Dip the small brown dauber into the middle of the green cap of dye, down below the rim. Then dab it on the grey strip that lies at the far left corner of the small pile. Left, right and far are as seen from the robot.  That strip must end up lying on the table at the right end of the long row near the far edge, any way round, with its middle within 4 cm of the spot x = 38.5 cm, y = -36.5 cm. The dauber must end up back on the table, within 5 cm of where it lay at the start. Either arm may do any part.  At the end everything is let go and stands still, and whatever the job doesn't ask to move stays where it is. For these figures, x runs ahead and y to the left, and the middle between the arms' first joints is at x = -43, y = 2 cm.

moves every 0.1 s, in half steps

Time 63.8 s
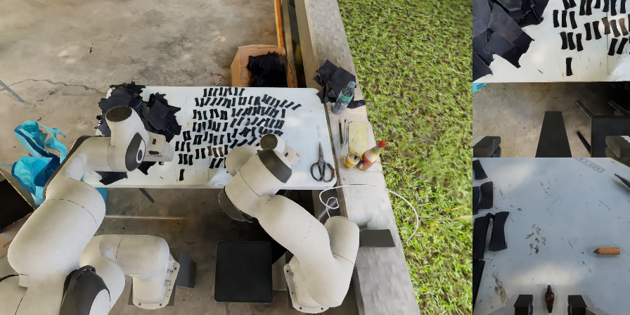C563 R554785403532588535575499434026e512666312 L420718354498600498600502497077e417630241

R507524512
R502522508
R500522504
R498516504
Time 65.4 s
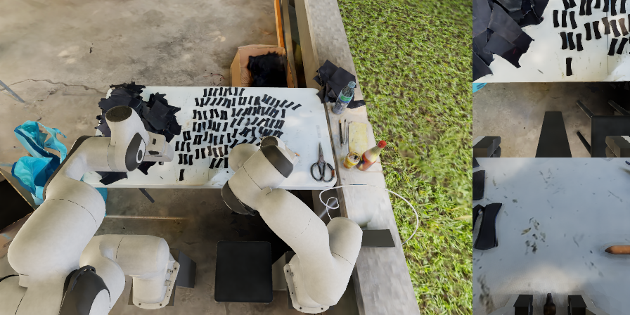C563 R556791405532588536575500434026e514670317 L420718354498600498600502497077e417630241

R496494498
R496496498
R498496496
R498498496
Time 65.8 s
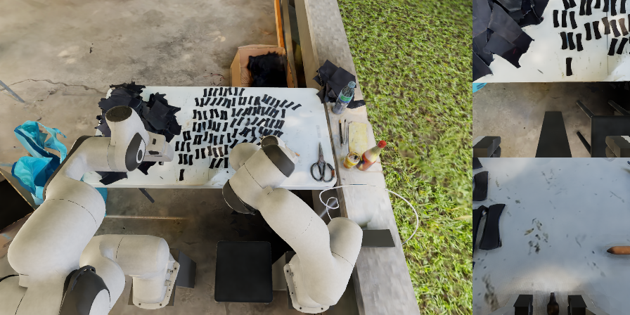C563 R555791405531588536576500434026e515669317 L420718354498600498600502497077e417630241

R502500496
R502500494
R502500494
R502500494
R502500496
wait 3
R498502500
R500504500
R500508500
R500510502
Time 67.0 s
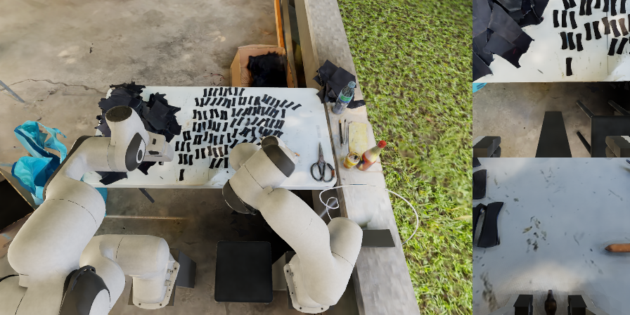C563 R555791404531588535576500434026e515669317 L420718354498600498600502497077e417630241

R500512502
R502514504
R504516506
R504520506
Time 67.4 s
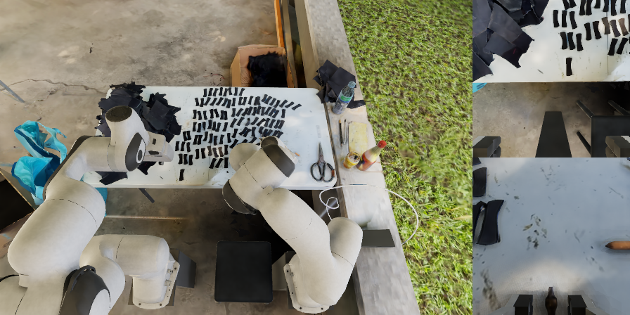C563 R555791404530588535576500434026e515669317 L420718354498600498600502497077e417630241

R500500500
hold
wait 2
R500500500500500500495
R500500500500500500495
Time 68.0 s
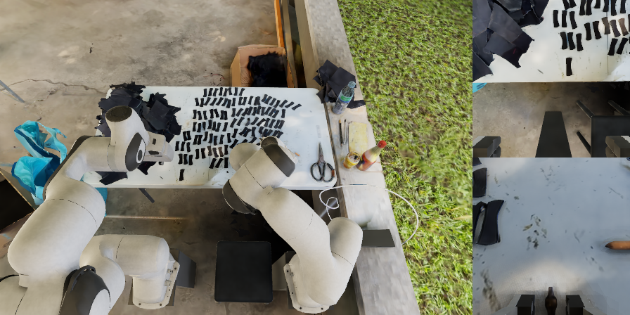C563 R555791404530588536575500434020e515669317 L420718354498600498600502497077e417630241

R500500500500500500495
R500500500500500500495
R500500500500500500495
R500500500500500500495
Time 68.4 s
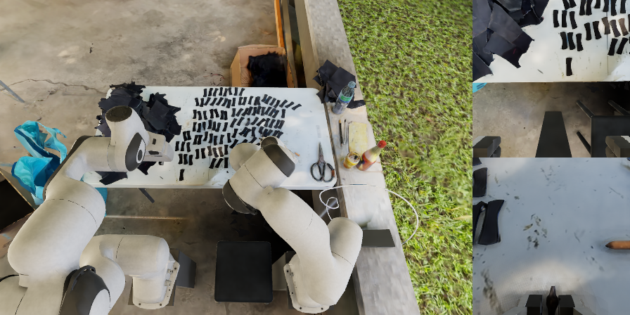C563 R555791404530588536576500434008e515669317 L420718354498600498600502497077e417630241

R500500500500500500495
R500500500500500500495
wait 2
R498480500500496502508
R496462500500492504500
R470436501499472516500
